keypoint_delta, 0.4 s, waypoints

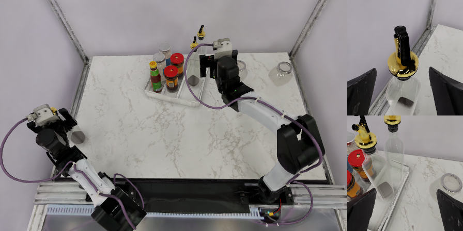R 132 696 644, -9 17 98, 99 -6 10, 85. L -485 715 423, -46 1 89, 89 0 46, 75. Camera 949, -5 87 50, 100 5 0

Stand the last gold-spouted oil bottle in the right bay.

R572478489481492493489503506 L500500500504500502496500498
